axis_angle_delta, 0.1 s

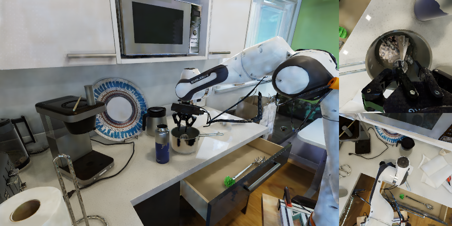R 613 -254 125, 10 -2 -100, 98 20 9, 35. Camera 288 537 551, 43 -83 -36, -89 -46 0

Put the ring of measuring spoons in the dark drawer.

position: -0.2 0.1 -0.2; rotation: 0.63 -0.71 0.30 0.4; gripper: 3.4
